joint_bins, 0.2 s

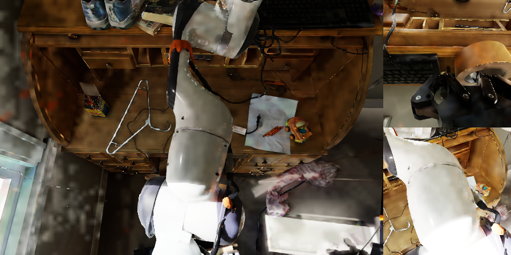R joints -19 46 -10 -44 18 124 -18, 832 -331 625, 57 -12 -82, 21 98 0, 52. Camera 255 -106 1222, 34 -7 -94, -20 -98 0

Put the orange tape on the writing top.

128 129 128 130 128 127 128 30
